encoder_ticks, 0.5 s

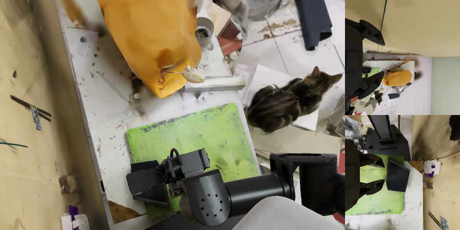R joints -22 -12 71 -108 72 83 96, 274 18 51, 1 18 -98, 99 -15 -2, 41. L joints -1 161 17 -80 171 67 12, 485 228 660, 57 -9 -82, -16 -99 0, 92. Camera 212 38 1029, 23 -11 -97, -45 -89 0
1796,1908,2852,817,2865,2991,3136,41,2035,3877,2241,1143,3992,2806,2188,92

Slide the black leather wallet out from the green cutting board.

1747,1991,2778,932,2781,2923,3071,41,2035,3877,2241,1143,3992,2806,2188,92
